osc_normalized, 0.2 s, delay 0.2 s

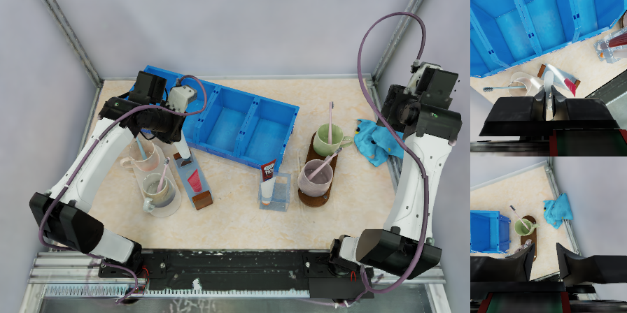R 308 -418 315, 69 -23 -69, -33 -94 -2, 49. L 321 161 234, 44 -36 -82, -63 -77 0, 9. Camera -159 -26 964, 49 2 -87, 0 -100 -3

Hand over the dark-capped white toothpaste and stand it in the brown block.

[0.000, -0.001, 0.000, -0.001, 0.004, -0.004, -0.15, 0.000, 0.000, 0.000, 0.000, 0.000, 0.000, 1.00]
